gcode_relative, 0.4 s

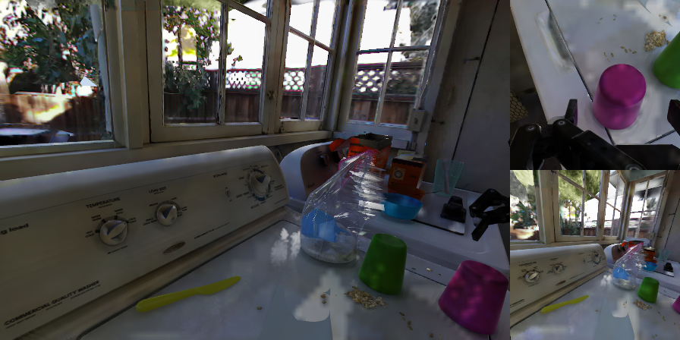R 388 134 112, 9 74 -66, 99 -13 -1, 88. Camera 347 679 313, 78 -57 -26, -57 -82 7

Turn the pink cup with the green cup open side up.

G91 G1 X5.6 Y28.0 Z-34.8
